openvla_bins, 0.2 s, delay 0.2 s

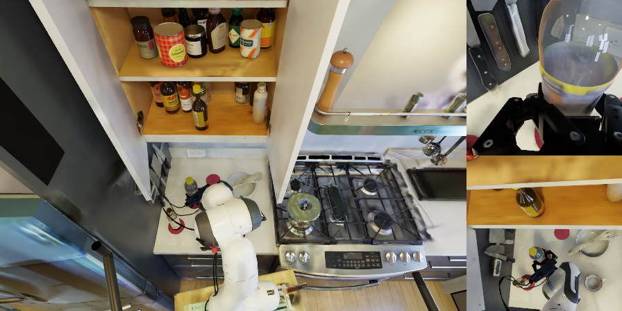R -238 206 1455, -62 -30 72, 73 -54 41, 63. Camera 1407, 0 -60 -80

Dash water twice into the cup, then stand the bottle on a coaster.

128 130 131 128 128 128 67
